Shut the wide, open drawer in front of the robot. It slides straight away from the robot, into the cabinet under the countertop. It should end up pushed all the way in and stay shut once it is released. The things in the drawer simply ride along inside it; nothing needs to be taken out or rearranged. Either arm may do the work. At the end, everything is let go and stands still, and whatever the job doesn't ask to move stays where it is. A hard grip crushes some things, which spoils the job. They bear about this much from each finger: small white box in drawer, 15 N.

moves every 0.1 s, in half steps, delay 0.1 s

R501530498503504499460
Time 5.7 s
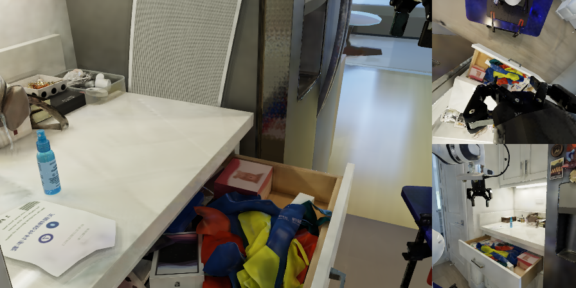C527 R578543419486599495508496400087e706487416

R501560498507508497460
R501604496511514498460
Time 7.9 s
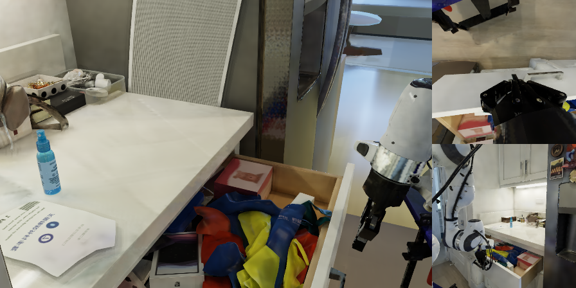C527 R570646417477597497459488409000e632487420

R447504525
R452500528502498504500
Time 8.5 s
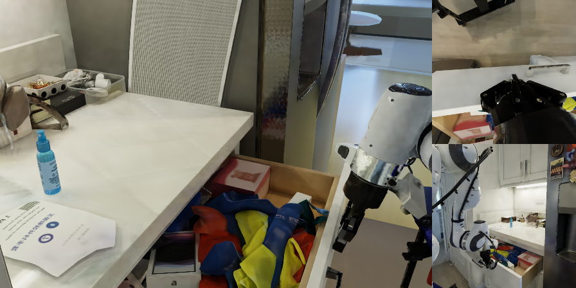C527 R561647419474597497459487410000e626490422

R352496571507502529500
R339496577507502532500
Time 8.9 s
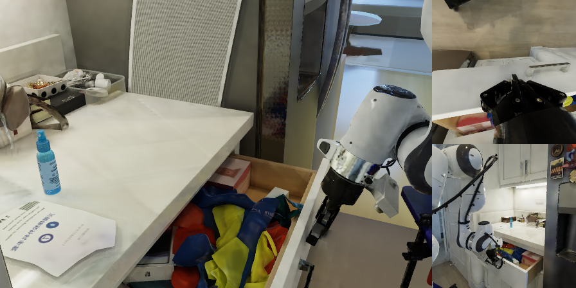C527 R545647426464593500459484410000e619495424

R336494577509502533500
R340494575507504532500
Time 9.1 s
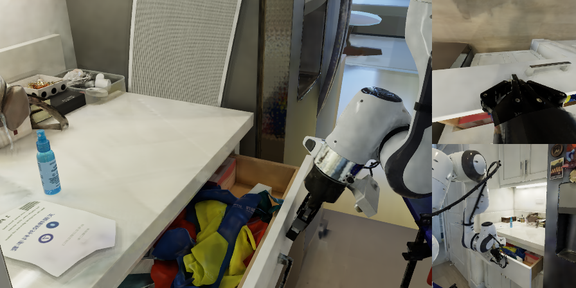C527 R535647430458591502459483410000e615499426

R343494575509504530500
R346494574510502531500
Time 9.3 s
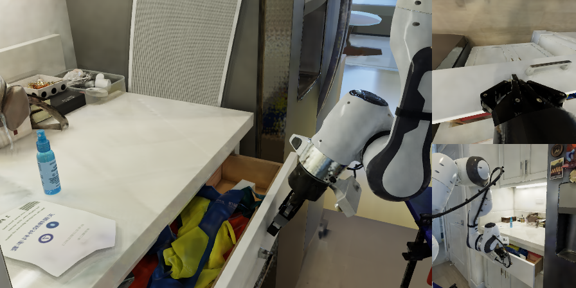C527 R526648434452588504459481411000e611503427

R347494572510502531500
R357494568510502528500
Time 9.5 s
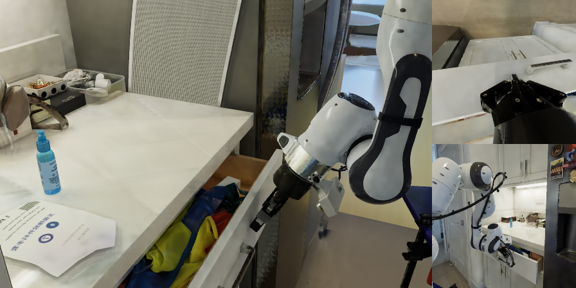C527 R517648438447585506459480411000e607508428

R367494564508502527500
R391494554507502522500
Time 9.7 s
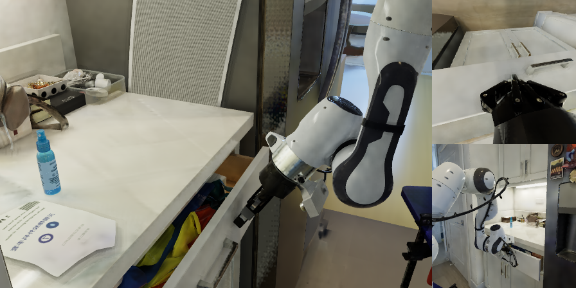C527 R509648442443582507459479411000e604512430

R413494543508500517500
R436494534507498512500
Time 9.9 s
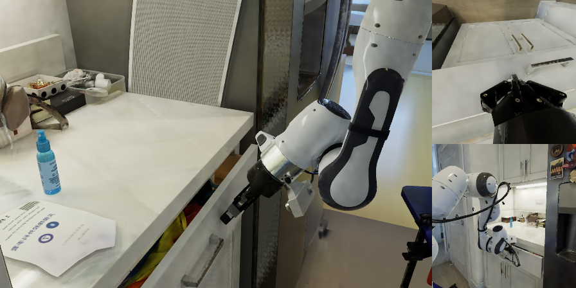C527 R502647444439579509459478411000e602515430

R453494526504498508500
R465496522504498505500
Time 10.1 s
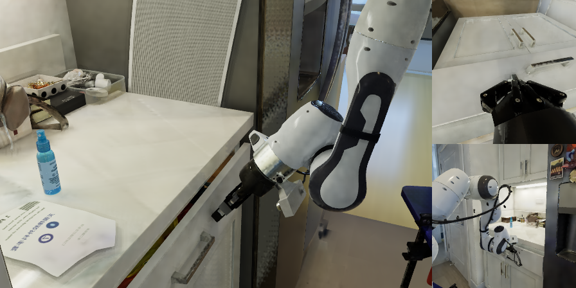C527 R499647446438578509459478411000e601517431

R469496520505498503500
R470496519
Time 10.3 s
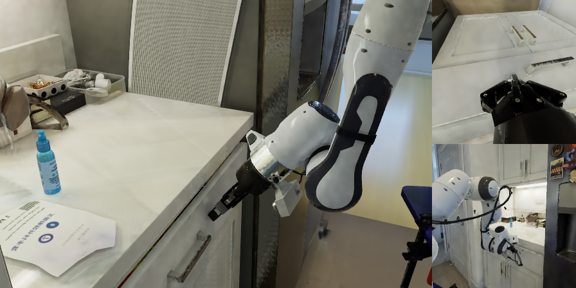C527 R497647446437577509459478411000e600518431

R469496520
R467496521
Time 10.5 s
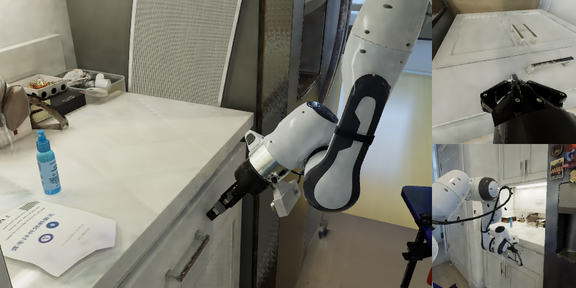C527 R497647447437577510459478411000e600519431

R467496521
R465496522
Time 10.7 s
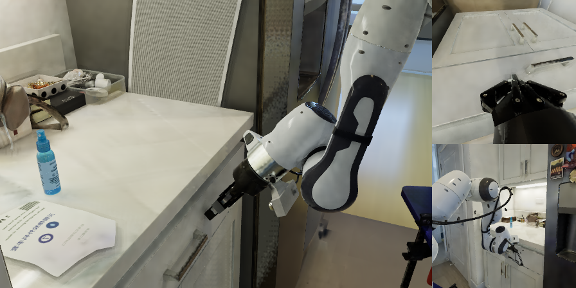C527 R495647447437577510460478411000e600519431

R464496521
R465494522
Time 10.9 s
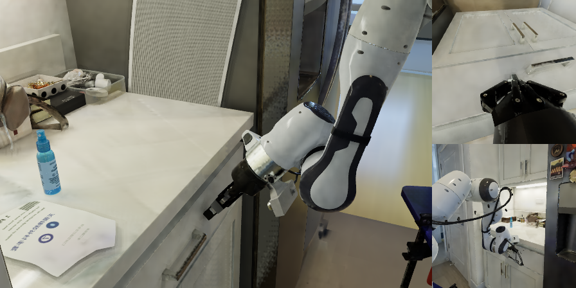C527 R495648447437577510460478411000e600519431

R465494522
R465492522
